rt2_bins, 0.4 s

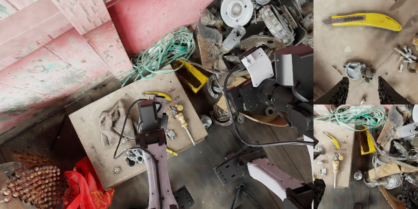R 277 -209 335, 45 3 -89, 3 -100 -2, 94. L 333 28 53, 28 -22 -93, -62 -78 0, 39. Camera 290 46 911, 9 -5 -99, -51 -86 0

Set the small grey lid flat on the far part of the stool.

0 128 128 128 128 128 128 0 129 128 121 128 128 128 150
